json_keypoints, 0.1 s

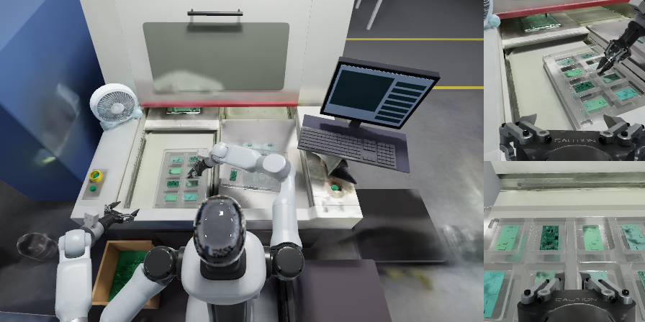R 541 237 5, -1 67 -74, 100 1 0, 21. L 297 457 148, 76 -28 -59, -36 -93 -3, 101. Camera -192 -49 1239, 56 -1 -83, 0 -100 1
{"right": {"points": [541.4, 157.2, 94.7, 520.0, 237.3, 5.5, 561.1, 237.6, 5.4]}, "left": {"points": [205.6, 490.4, 218.2, 275.3, 400.7, 146.4, 318.7, 513.6, 149.5]}}

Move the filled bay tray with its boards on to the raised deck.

{"right": {"points": [543.0, 155.7, 93.1, 532.6, 237.6, 5.4, 552.6, 237.7, 5.4]}}
